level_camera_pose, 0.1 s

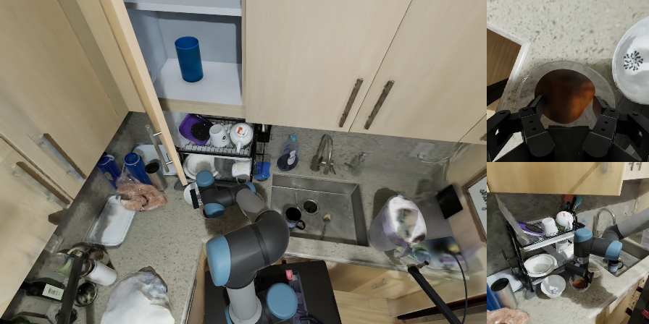R -164 1177 580, -1 100 1, -31 -1 95, 65. Camera 1300, 0 80 60, 100 0 0
R459794395499600501469499595065

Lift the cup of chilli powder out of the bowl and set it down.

R471797378500600502496498600085
